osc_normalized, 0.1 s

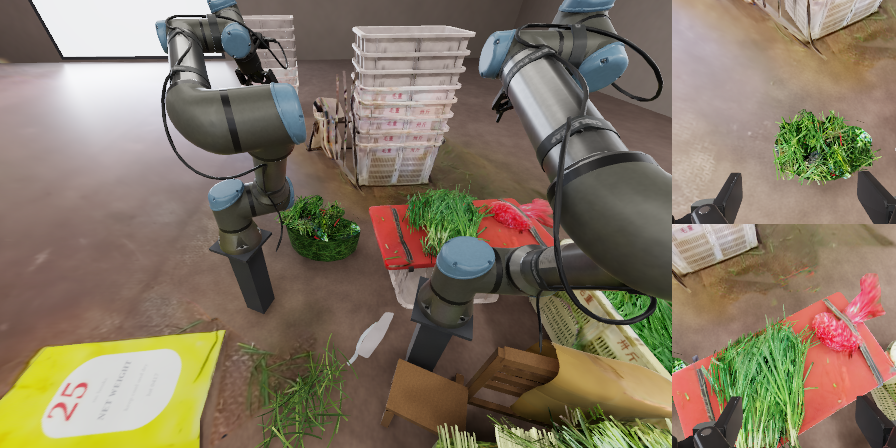R 367 -417 466, 48 1 -88, 0 -100 -1, 88. L 372 420 453, 45 0 -89, -1 -100 0, 88. Camera -533 -241 745, 70 29 -65, 38 -92 0

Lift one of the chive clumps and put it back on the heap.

[0.000, 0.000, 0.000, 0.000, 0.000, 0.000, -1.00, 0.057, 0.021, -0.037, -0.007, 0.012, 0.000, -1.00]
